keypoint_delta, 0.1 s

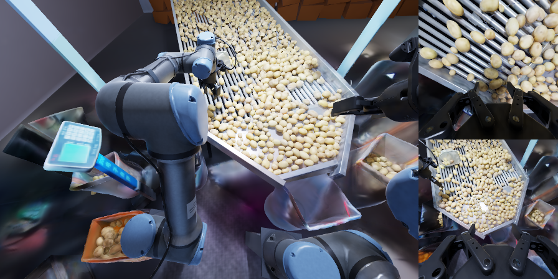R 352 331 249, 8 88 47, 99 -2 -15, 88. L -35 631 656, 1 100 0, 72 -1 -70, 71. Camera 755, -6 87 49, 100 7 0

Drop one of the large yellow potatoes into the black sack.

L500505500503501497497501503
